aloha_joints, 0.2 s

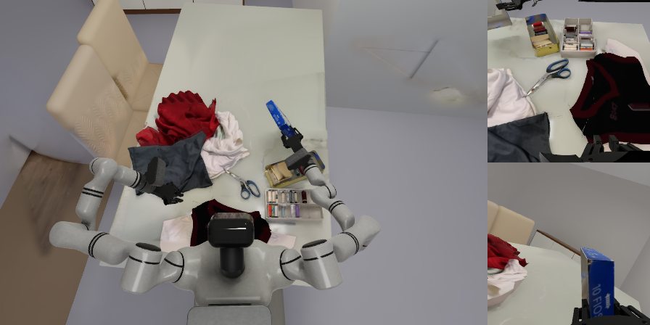R joints 22 87 -124 -71 -119 17 145, 584 -232 176, 94 33 -11, 34 -80 49, 36. L joints -24 -64 92 88 73 93 -111, 290 214 162, 0 -57 -82, -100 0 0, 16. Camera -130 -32 1221, 47 -1 -88, -2 -100 0
[-0.422, -1.117, 1.604, 1.533, 1.282, 1.619, -1.930, 0.25, 0.384, 1.521, -2.159, -1.233, -2.071, 0.289, 2.535, 0.57]

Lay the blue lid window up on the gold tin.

[-0.422, -1.117, 1.604, 1.533, 1.282, 1.619, -1.930, 0.26, 0.283, 1.497, -2.139, -1.321, -2.137, 0.280, 2.398, 0.49]
